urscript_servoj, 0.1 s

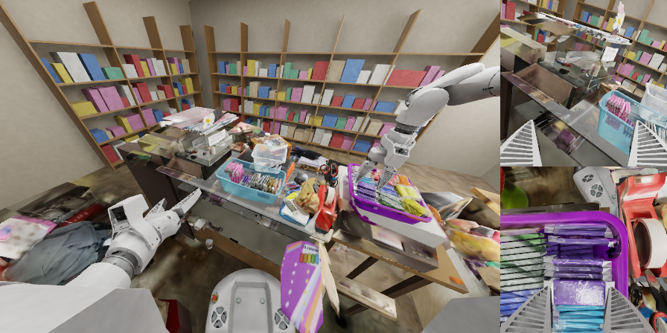R joints 53 -54 -150 -56 -3 68 50, 368 -483 173, 0 0 -100, 50 87 0, 69. L joints 140 -18 -9 -168 -16 30 -12, 236 260 208, 95 0 -33, 11 -95 31, 119. Base. Camera -95 26 593, 80 0 -60, 1 -100 2
servoj([0.9266, -0.9449, -2.6184, -0.9738, -0.0593, 1.1900, 0.8751]) # right
rq_move(108) # right
servoj([2.4520, -0.3196, -0.1550, -2.9394, -0.2779, 0.5285, -0.2088]) # left
rq_move(2) # left
set_base([0.000, 0.000, 0.0000])

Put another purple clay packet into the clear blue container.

servoj([0.9200, -0.9459, -2.6153, -0.9743, -0.0665, 1.1872, 0.8679]) # right
rq_move(105) # right
rq_move(3) # left
set_base([0.000, 0.000, 0.0002])
